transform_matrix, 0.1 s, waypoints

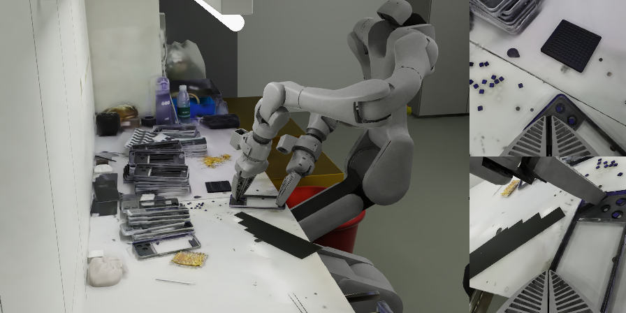R 380 116 20, 58 54 -61, 23 -83 -51, 0. L 506 66 32, 22 -37 -90, -86 -50 0, 3. Camera 852 1772 809, -18 -92 -35, -98 19 0
right matrix: 0.783 0.232 0.578 0.380 -0.151 -0.829 0.538 0.116 0.604 -0.508 -0.614 0.020; gripper: 0.000
left matrix: 0.453 -0.864 0.218 0.506 -0.781 -0.503 -0.371 0.066 0.430 -0.002 -0.903 0.032; gripper: 0.003

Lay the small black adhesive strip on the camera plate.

right matrix: 0.783 0.231 0.577 0.379 -0.150 -0.830 0.536 0.116 0.603 -0.507 -0.616 0.021
left matrix: 0.453 -0.864 0.218 0.508 -0.778 -0.503 -0.377 0.063 0.436 0.002 -0.900 0.028; gripper: 0.000
